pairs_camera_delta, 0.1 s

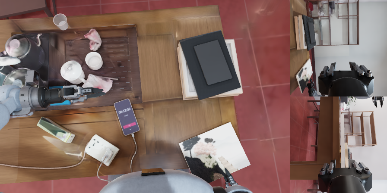R 348 323 1086, -38 -90 20, 0 -22 -98, 43. L -143 -14 801, 100 -8 1, -1 -21 -98, 43. Camera 1139, 0 -22 -98

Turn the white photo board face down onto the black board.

R: position x=-2 y=-4 z=+0 rotation rx=+0.1 ry=-0.1 rz=-0.2 grip=-4 | L: position x=+0 y=+0 z=+0 rotation rx=+0.0 ry=-0.1 rz=+0.0 grip=+1
